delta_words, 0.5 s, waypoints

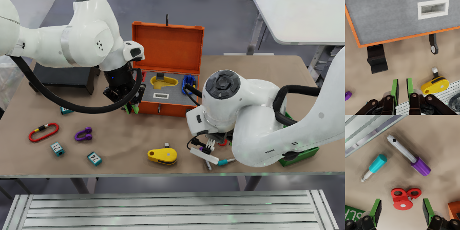R 163 672 501, 17 94 31, -88 0 48, 69. L -118 615 566, 22 97 -13, 96 -24 -13, 14. Camera 713, 1 75 66, 100 -2 0

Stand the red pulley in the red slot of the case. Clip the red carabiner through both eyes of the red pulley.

R left 8 up 2 away 8 tipaway 1 cw 11 tipright 1 open 11 L left 74 down 11 near 12 tipaway 6 cw 9 tipright 1 open 1
